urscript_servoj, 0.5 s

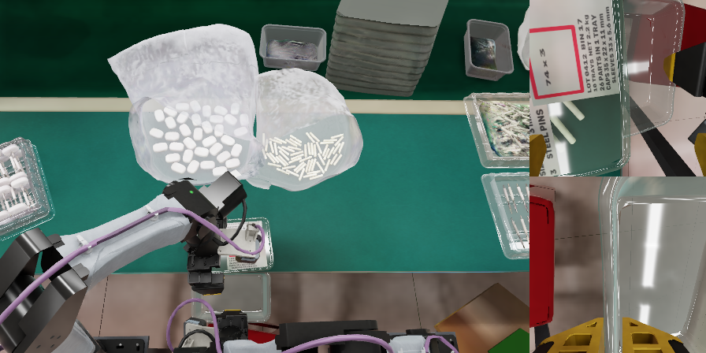R joints 91 128 66 -28 30 1, 73 43 -70, 49 1 -87, 87 0 49, 7. L joints -45 101 64 -54 15 44, 178 73 52, -20 -16 -97, -98 0 20, 93. Camera 8 4 869, 40 -4 -91, -1 -100 3
servoj([1.5926, 2.2404, 1.1574, -0.4896, 0.5201, 0.0235]) # right
rq_move(237) # right
servoj([-0.7855, 1.7620, 1.1101, -0.9497, 0.2582, 0.7699]) # left
rq_move(0) # left

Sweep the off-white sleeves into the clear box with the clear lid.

rq_move(255) # right
servoj([-0.7676, 1.6971, 1.1398, -0.9028, 0.2664, 0.7842]) # left
rq_move(1) # left
